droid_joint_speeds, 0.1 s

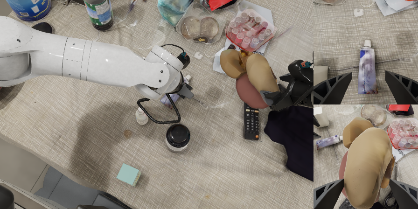R joints 2 -39 -32 -55 61 5 56, 545 -310 193, 25 51 -82, 89 -45 0, 67. L joints 26 -82 2 -73 -125 26 64, 478 -64 87, 35 -7 -93, -20 -98 0, 60. Camera 137 -177 951, 28 15 -95, 46 -89 0

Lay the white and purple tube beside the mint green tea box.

[0.00, 0.00, 0.00, 0.00, 0.00, 0.00, 0.00, 0.71, 0.03, -0.10, 0.06, 0.31, 0.12, 0.08, -0.24, 0.33]
